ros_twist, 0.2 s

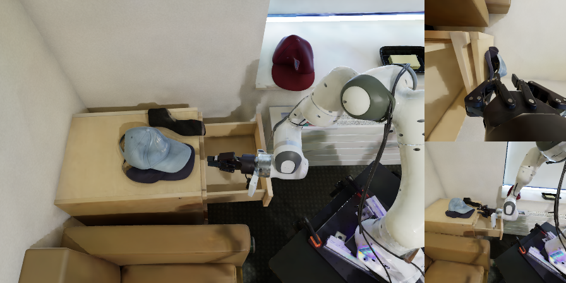R 573 233 72, 72 70 -5, 4 3 100, 39. Camera 189 547 1196, 35 -29 -89, -64 -77 0

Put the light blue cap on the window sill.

twist: {linear: {x: 0.030, y: 0.049, z: -0.010}, angular: {x: -0.01, y: 0.01, z: -0.03}}
gripper: {position: 0.040}
